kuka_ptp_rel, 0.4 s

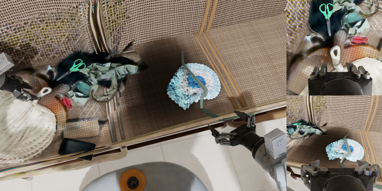R joints -120 76 71 135 19 -32 -36, 295 -331 159, 78 21 -59, 25 -97 -1, 102. L joints -1 -45 47 -59 -15 26 65, 599 289 53, 10 -29 -95, -94 -33 0, 50. Camera 79 -11 994, 39 -10 -91, -25 -97 0

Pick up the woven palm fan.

L: PTP_REL {A1 1.39, A2 -1.31, A3 0.04, A4 1.93, A5 -0.03, A6 -1.20, A7 -1.34}
L: GRIP(50.1)
